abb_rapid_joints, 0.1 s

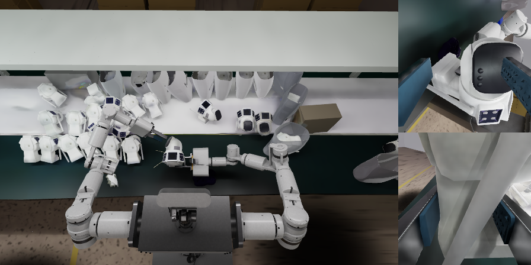R joints -29 83 -10 -61 13 -34 36, 377 83 169, 0 100 -7, 97 1 23, 40. L joints -143 -81 116 -64 -86 96 -16, 486 167 255, -22 -82 -53, -19 -50 85, 67. Camera -108 -45 1406, 48 0 -88, 1 -100 0
T_ROB_R: MoveAbsJ [-29.5,83.0,-10.5,-61.3,12.5,-34.2,35.8], vmax, fine, tool0;
T_ROB_R: g_MoveTo 39.8;
T_ROB_L: MoveAbsJ [-142.5,-80.8,115.9,-63.8,-85.7,96.5,-16.1], vmax, fine, tool0;
T_ROB_L: g_MoveTo 67.0;

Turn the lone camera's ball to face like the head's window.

T_ROB_R: g_MoveTo 8.4;
T_ROB_L: MoveAbsJ [-149.0,-84.4,116.8,-55.2,-86.2,98.2,-14.6], vmax, fine, tool0;
T_ROB_L: g_MoveTo 80.2;
